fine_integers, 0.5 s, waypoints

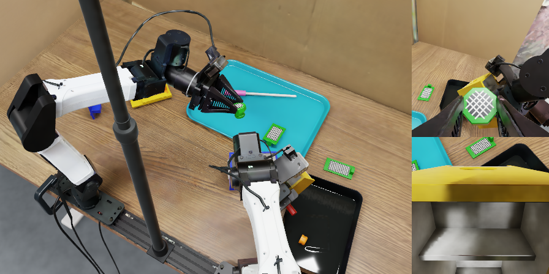R 222 -198 184, 55 -23 -80, -45 -89 -5, 70. L 274 -39 339, 5 -99 -14, -96 -8 28, 31. Camera -259 -285 1067, 48 29 -83, 51 -86 -1
22236,-19771,18437,28101,-6923,9497,7026,27447,-3934,33929,14750,-10483,9710,3123

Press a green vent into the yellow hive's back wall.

22785,-18076,20526,26183,-1576,13776,2855,27594,-4847,33091,14711,-10234,9422,0
